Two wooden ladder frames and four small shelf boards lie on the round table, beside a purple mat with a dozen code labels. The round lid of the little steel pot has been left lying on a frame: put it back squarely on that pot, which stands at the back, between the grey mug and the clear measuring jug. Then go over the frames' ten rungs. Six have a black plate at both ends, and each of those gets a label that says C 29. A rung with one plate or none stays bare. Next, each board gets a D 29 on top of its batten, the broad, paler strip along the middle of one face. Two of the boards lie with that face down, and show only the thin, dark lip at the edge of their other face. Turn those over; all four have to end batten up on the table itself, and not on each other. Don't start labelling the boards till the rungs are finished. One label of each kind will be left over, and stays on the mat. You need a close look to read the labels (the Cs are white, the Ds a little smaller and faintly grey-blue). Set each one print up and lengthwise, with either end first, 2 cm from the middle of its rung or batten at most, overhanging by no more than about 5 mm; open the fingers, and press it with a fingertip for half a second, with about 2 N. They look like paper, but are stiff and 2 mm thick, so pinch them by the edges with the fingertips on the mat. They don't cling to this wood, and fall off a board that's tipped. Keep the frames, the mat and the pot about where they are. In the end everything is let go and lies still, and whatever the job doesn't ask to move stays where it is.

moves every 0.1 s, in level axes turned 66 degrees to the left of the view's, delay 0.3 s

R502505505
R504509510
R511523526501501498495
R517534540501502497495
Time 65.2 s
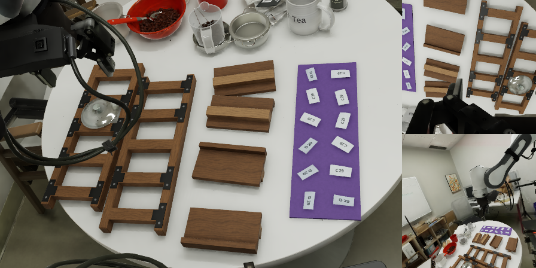C516 R466523479512599501459504591089e370418408

R524548554502503495488
R530557564502504494492
R534563568503505493484
R537565570504506493491
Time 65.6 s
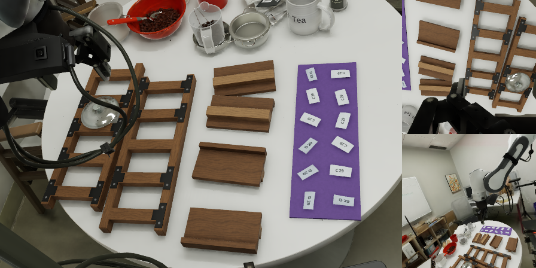C516 R468529484515599502460504592082e376418412

R539567569505506493484
R540568569506506492492
R540570567506506492484
R540572566506506492492
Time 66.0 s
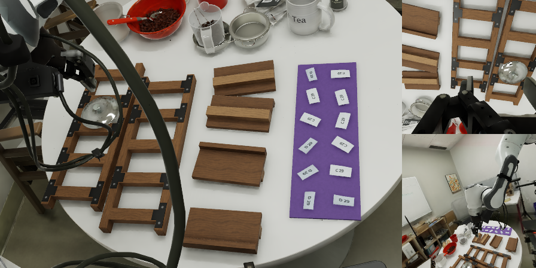C516 R476548504524597504464505593064e397422427

R542574562505506493491
R543576559505505493500
R543574552504504494500
R542571546503503494500
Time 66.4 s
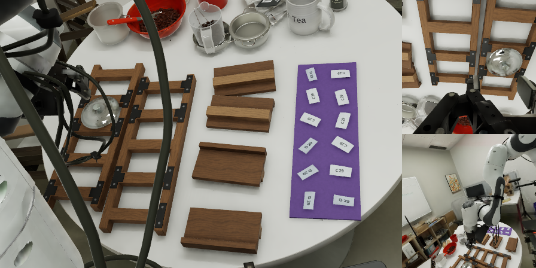C516 R485568521531595508470502595048e415434442

R537562536502501495500
R534553528501500496500
R527537521501500497500
R522525515501500497500
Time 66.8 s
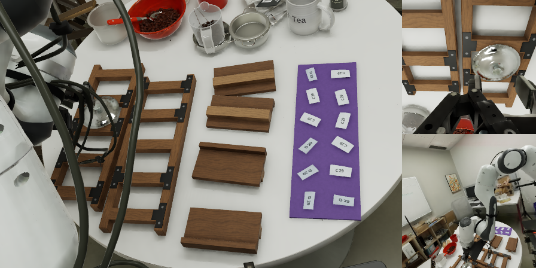C516 R494589532535593509473500596048e425450456

R516513511501500497500
R511505508
R508501506
R506499505
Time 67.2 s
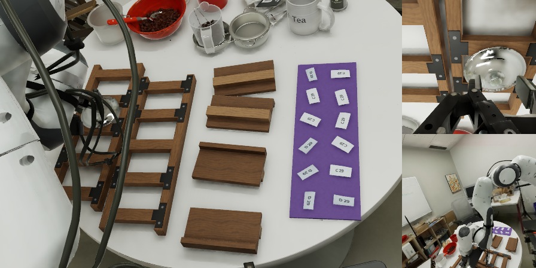C516 R498598535535593509473500596048e430460462

R505499504
R504500503
R502501502
R501501501
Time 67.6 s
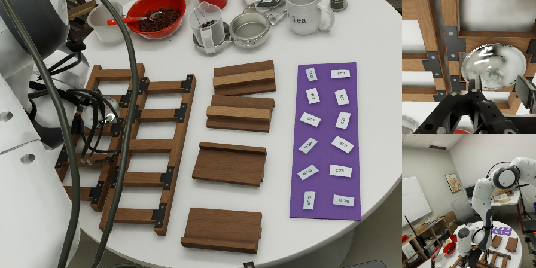C516 R500599537536593510473500596048e430462462

hold
hold
hold
hold
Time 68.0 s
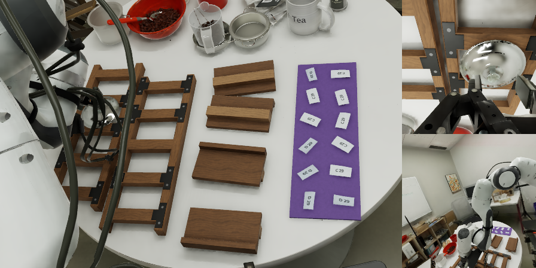C516 R501599537538592510473500596048e430463463

R502504500
R505509500
R507512500
R508513501
R507512501
R506509502
R505507502
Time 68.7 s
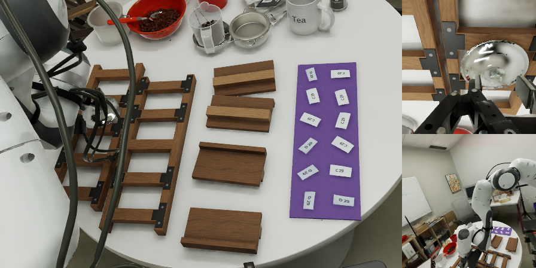C516 R502601537538592510473501596048e430464464

R504505501
R503504501
R503503500
R503502500501500501460
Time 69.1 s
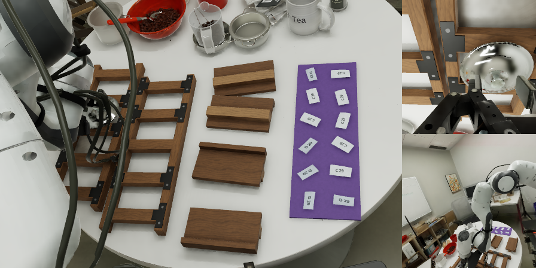C516 R503604538538592510473501596048e431467464

R502501500501500501460
R502501500501500501460
R501501499500500501469
R501501499500500501479
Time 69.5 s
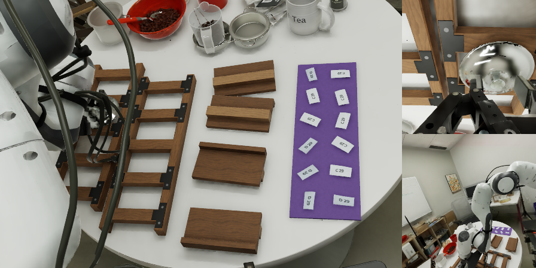C516 R504604538538592510473501596035e432468465

R501501499500500501486
R503492495500500501487
R505484492500500501487
R513466480
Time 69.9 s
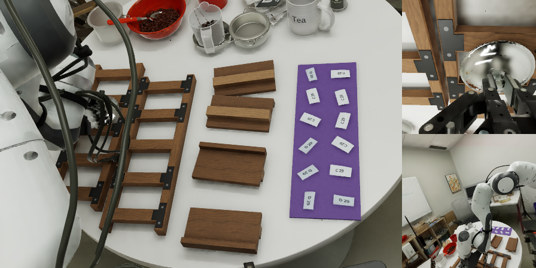C516 R504604538538592510473501596018e432468464

R519449468
R528443448
R532443431
R533458419498498503490
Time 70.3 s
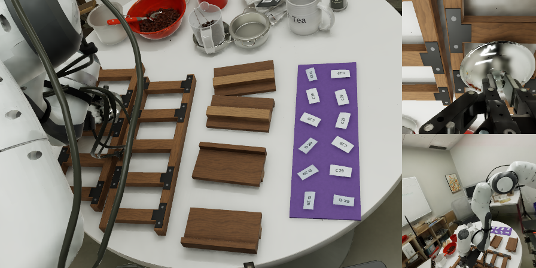C516 R510600535539591511474500597018e434465460

R532473414499498503490
R532486415499498503490
R532494417499498503490
R533496421500498503490
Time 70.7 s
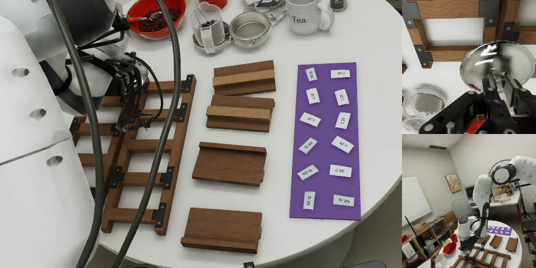C516 R524588518540591510475500597017e438458450

R535495424500498503490
R542496430500498502490
R548498435500497502490
R563503455501497502490
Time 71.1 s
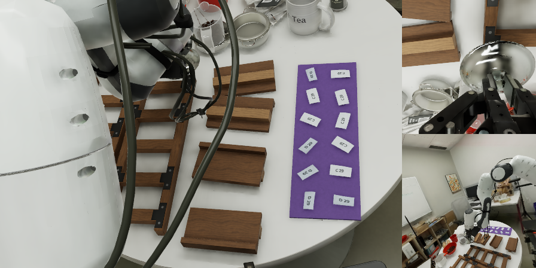C516 R538587492539592509475501597017e444456436

R575508473501498502490
R580514498
R581518518
R570523528
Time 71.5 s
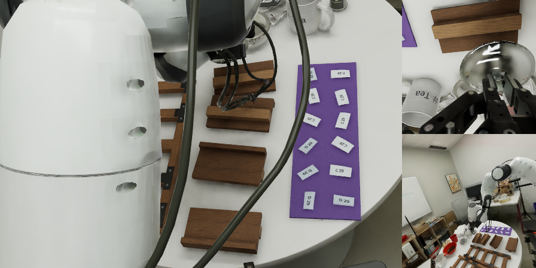C516 R557585468539592510475501597017e451462422

R560526530
R544525524
R532522519
R519515515
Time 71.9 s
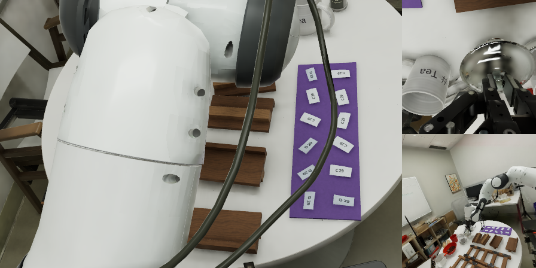C516 R578589470538592510475500597017e458478420

R510508512
R504502511
R500499510499498502490
R498498510499497502490
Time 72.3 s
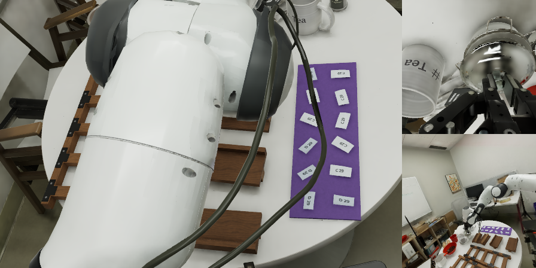C516 R585594472539592510475500597017e460492423

R496499511499497503490
R496500510499498502490
R497500507
R499501502
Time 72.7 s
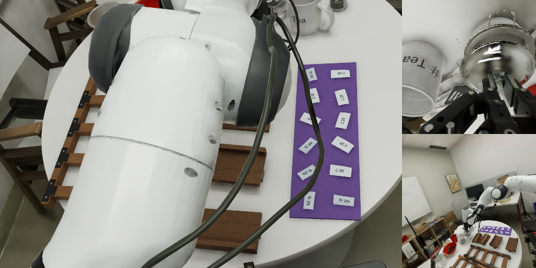C516 R586594473538592510474500597017e460494424

R500502498
R501501496
R501501496
R501500496
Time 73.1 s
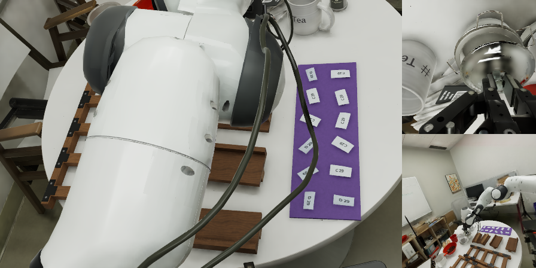C516 R585594476537592511473500596017e460495426

R500499497
R500499498
hold
hold
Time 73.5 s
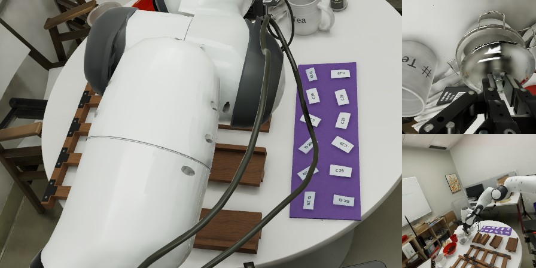C516 R585594475537592510473500596017e460495426

hold
R500504499
R501509498
R501513498
R502516499
R503514500
R503512501
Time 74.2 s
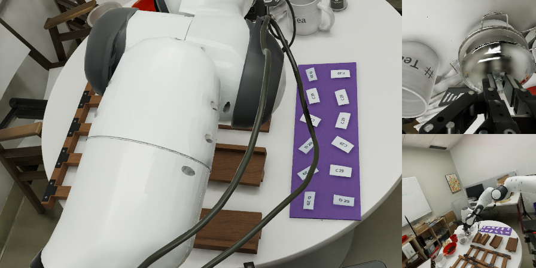C516 R585595474537592510473501596017e460496426

R504509502
R504506503
R504505504
R503504505
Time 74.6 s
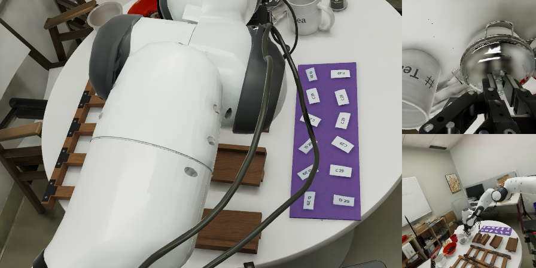C516 R585599473536593509474500596017e460498425

R502503505
R502503505
R502503505
R502503505
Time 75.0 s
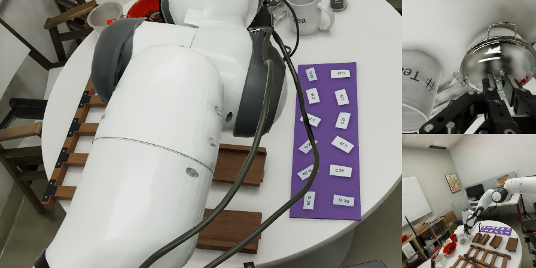C516 R586600473536593510474500596017e460500426

R502503505
R501503504
R501502503
R502501501
hold
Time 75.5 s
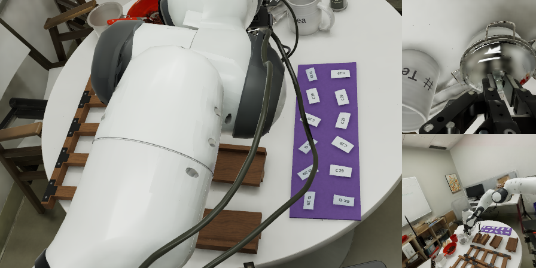C516 R586601474537593510473500596017e460500426

hold
hold
hold
hold
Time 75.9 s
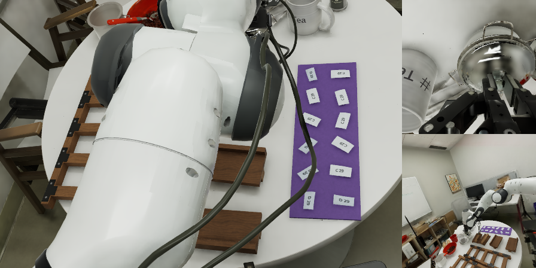C516 R586601474537592510473500596017e460501426

R499500500500500500523
R499500500500500500523
R499499500500500500522
R499498500500500500513
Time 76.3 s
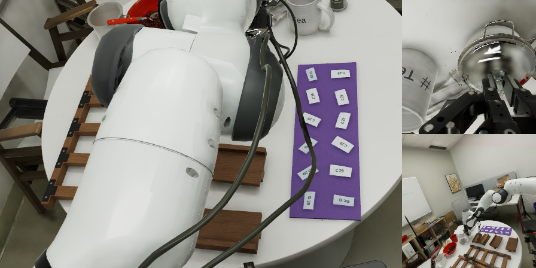C516 R586601474537592510473500596017e460502426

R499494500
R498491500
R496481499
R493472498
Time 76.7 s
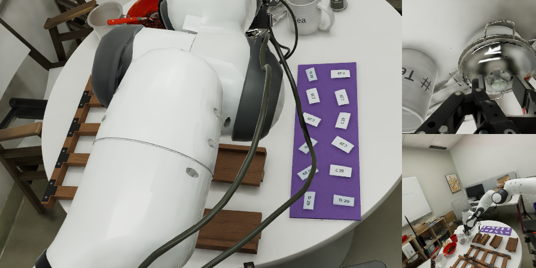C516 R586601474538592510473500596040e460501426

R488459497
R483449494
R464447487500501503500
R445448481500502504500
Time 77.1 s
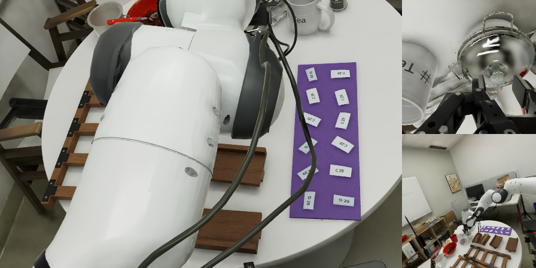C516 R588596475540591511472500596040e460497426

R421467473499501505500
R400486466497501507500
R388511451495499510500
R379534439493497514500
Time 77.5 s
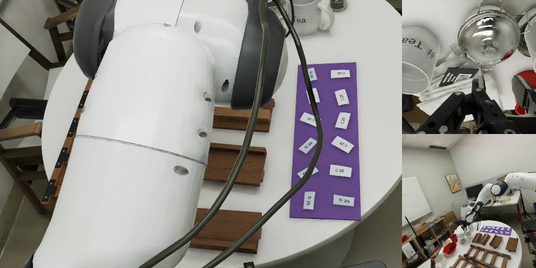C516 R584581475542590513472499596040e458481423

R395544424493496517500
R423536414493494516500
R456516409494492515500
R476503411494490515500
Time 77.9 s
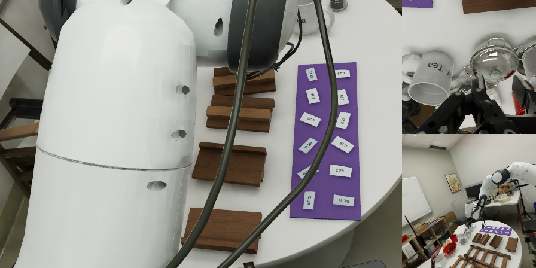C516 R562586460534593510471501596040e453465415

R485498415494490516500
R491498421495489516500
R495509436496490515500
R498521449497490514500
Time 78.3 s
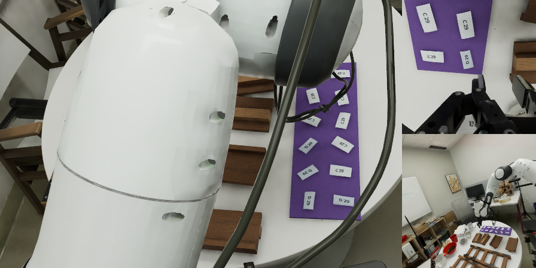C516 R554594430520598504465503594040e452462402

R500533470499492512500
R501541486500493511500
R503535498501495508500
R504526503501496506500
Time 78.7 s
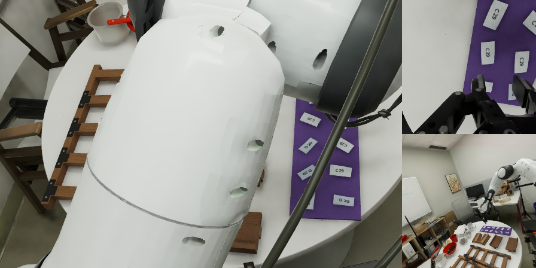C516 R552597408507600499457504590040e452465394

R505513505500497503500
R504503505500498502500
R503497505
R501495504
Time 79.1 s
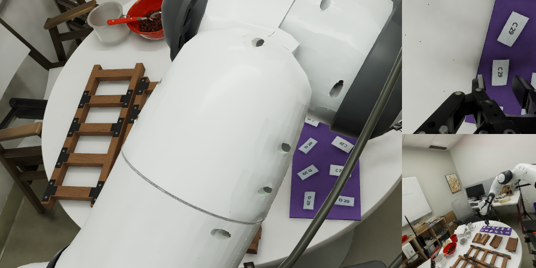C516 R552608406501600500453500589040e455473392

R500495503
R499496503
R499496504
R499497504
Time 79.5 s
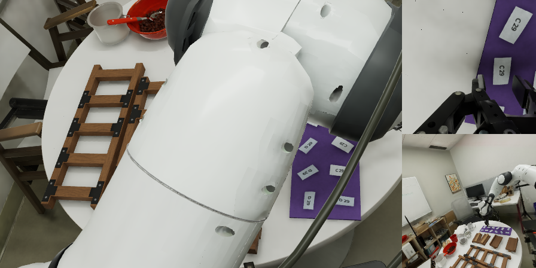C516 R553608407501600500453500588040e456475392

R500498502
hold
hold
hold
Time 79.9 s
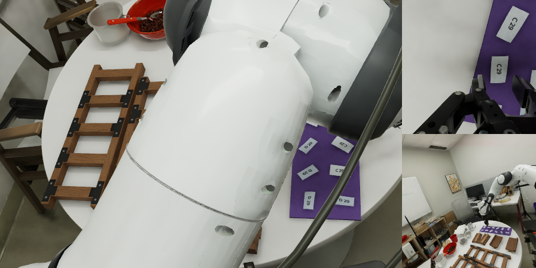C516 R552607408500600500452500588040e456475393

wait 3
R497504499
R495506500
R494511500
R493515500
R494516500
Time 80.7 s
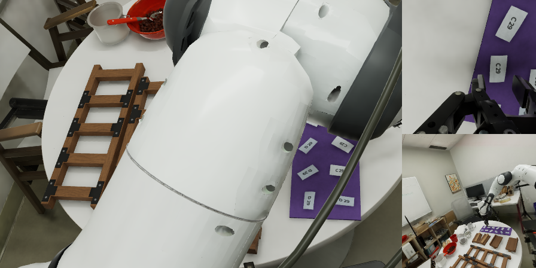C516 R552607408499600500452500588040e456475393

R496515499
R499512499
R501509498
R502507497
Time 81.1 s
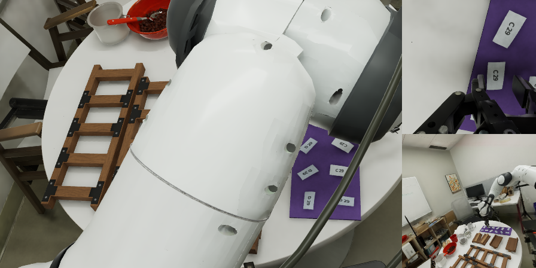C516 R550611408498600501452498588040e456477392

R503506497
R503506497
R503506497
R504505497
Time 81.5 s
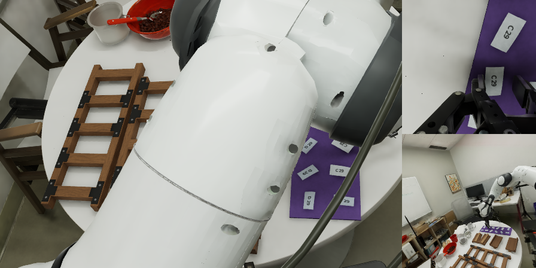C516 R550612409497600501452498588040e457478392

R504504497
R504503497
R504503497
R504503497
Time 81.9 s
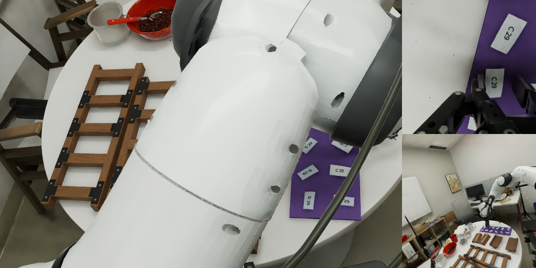C516 R549613409497600501452498588040e457478392

R503503498
R501502499
hold
hold
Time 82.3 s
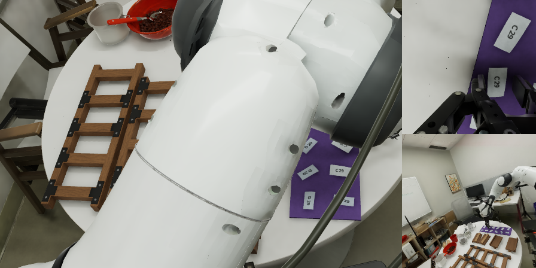C516 R550613408499600501452499588040e457478392

hold
R500500501499501500468
R500500501499501500468
R499500503500501500471
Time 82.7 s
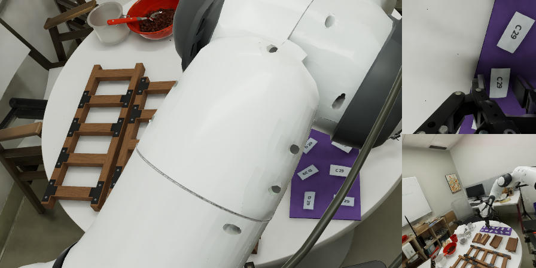C516 R550614408500600501452499588040e457479392

R496498506500501501481
R495496505500501501488
R495496503500501501488
R495486501500501501488
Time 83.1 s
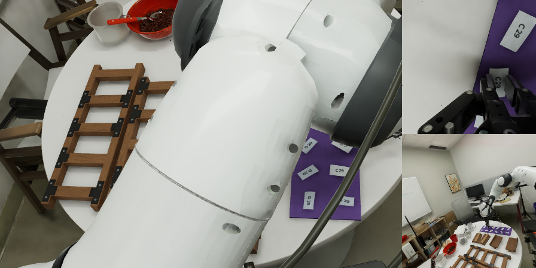C516 R551613407500600500452500587020e457479392

R495477500
R492455509
R487435520
R476438547500499502490
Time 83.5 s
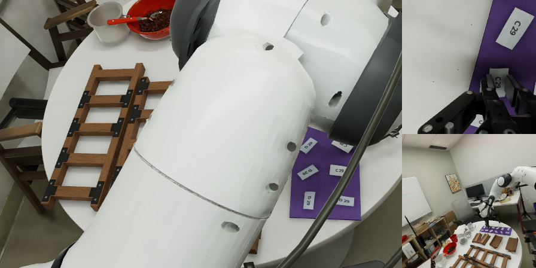C516 R552613408501600500451500587020e457477393

R465448570501497503490
R456468586501492504490
R452485593501489505490
R454494591500485504490
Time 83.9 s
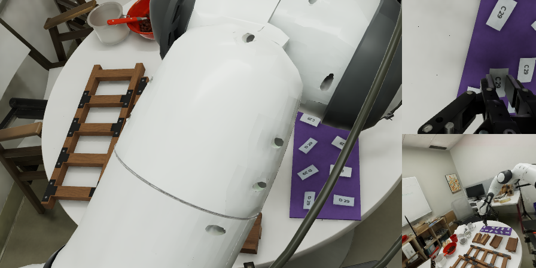C516 R553599417504600500450502587020e455470397

R458498588500482502490
R463497585500479501490
R465494584500475500490
R467492584500472500490
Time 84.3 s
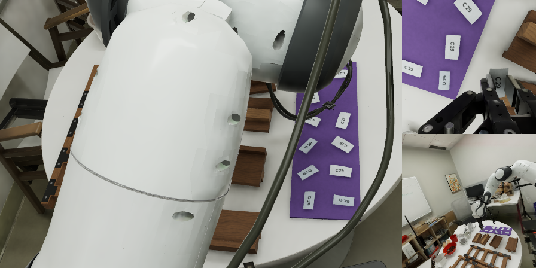C516 R543598444501600500439500580020e453464406

R469492584501469500490
R470493584500466500490
R472496585500465500490
R474498585499464501490
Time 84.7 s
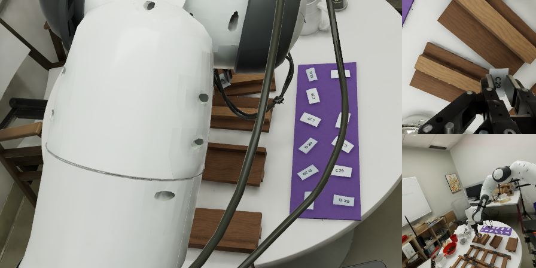C516 R533598471502600501422501563020e453464417

R477499587499465501490
R479500587499466501490
R480500588499467501490
R484504579499469502490
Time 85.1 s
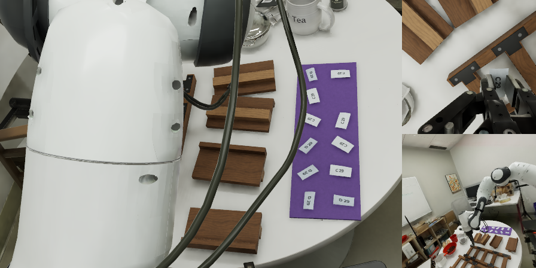C516 R524596498503600502406502533020e452465428

R487507570498471502490
R494512552499475502490
R498516539499478502490
R502517525499482502490
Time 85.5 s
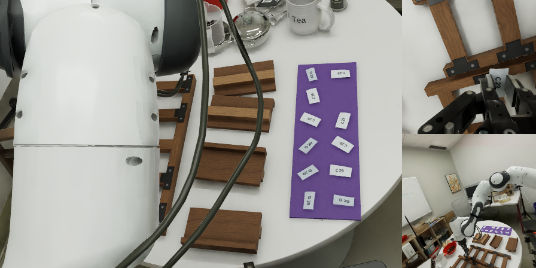C516 R514597527503600502400504498020e450473442

R504516517499485502490
R504512511500490502490
R503509508500493502490
R503505505500496502490
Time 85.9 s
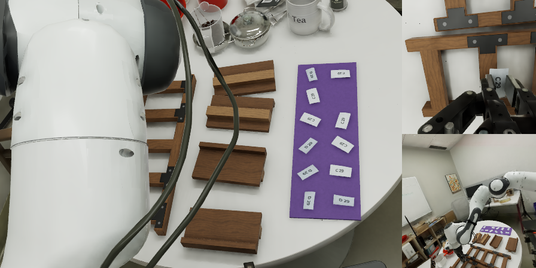C516 R512601536504600501402504481020e449481449

R502503504500497502490
R502501503500498503490
R502500503500498503490
R501500502499498503490
